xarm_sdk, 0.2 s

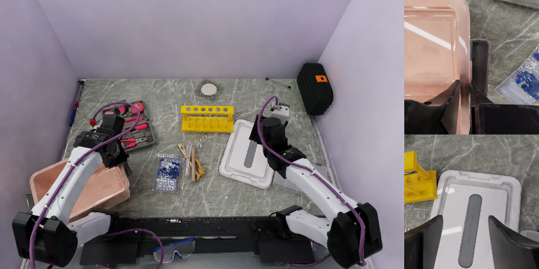R 330 -242 178, 88 -12 -45, -18 -98 -10, 56. L 215 286 150, 37 21 -90, 48 -88 -1, 13. Camera -166 9 965, 52 -3 -86, -2 -100 2
right.set_servo_cartesian([330.2, -241.6, 177.9, -168.0, -62.4, -21.3])
right.set_gripper_position(532)
left.set_servo_cartesian([214.7, 285.6, 150.3, -179.6, -25.2, 28.8])
left.set_gripper_position(123)

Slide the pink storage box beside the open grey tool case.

right.set_servo_cartesian([342.0, -219.1, 180.1, -170.9, -59.9, -19.9])
right.set_gripper_position(525)
left.set_servo_cartesian([215.2, 270.9, 150.2, -179.9, -24.5, 26.0])
left.set_gripper_position(0)
